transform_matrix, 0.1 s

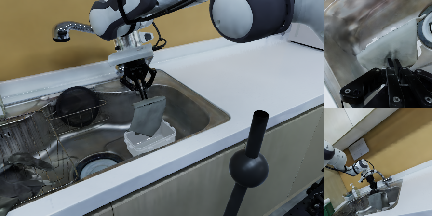R 667 103 332, -26 -12 -96, 49 84 -24, 8. Camera -5 475 759, 71 -47 -53, -55 -83 0
matrix: -0.830 0.491 -0.263 0.667 0.534 0.836 -0.124 0.103 0.159 -0.243 -0.957 0.332; gripper: 0.008

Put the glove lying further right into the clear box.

matrix: -0.828 0.502 -0.252 0.661 0.541 0.832 -0.120 0.099 0.150 -0.236 -0.960 0.275; gripper: 0.000
